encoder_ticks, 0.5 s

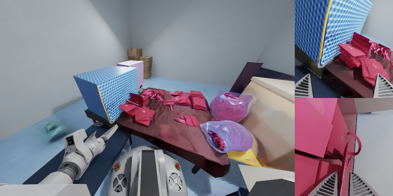R joints -154 10 37 -133 -13 -41 -28, -320 -746 183, -2 -96 -28, -1 -28 96, 21. L joints 142 -16 -10 -167 -18 32 -11, 204 253 234, 92 -2 -39, 12 -94 32, 119. Base. Camera -115 25 661, 85 -3 -53, -2 -100 2
291,2158,2469,538,1896,1579,1724,21,3659,1861,1939,152,1843,2409,1927,119,0,0,2048

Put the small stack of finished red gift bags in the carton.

273,2181,2443,508,1887,1581,1710,24,3659,1861,1939,152,1843,2409,1927,119,0,0,2048
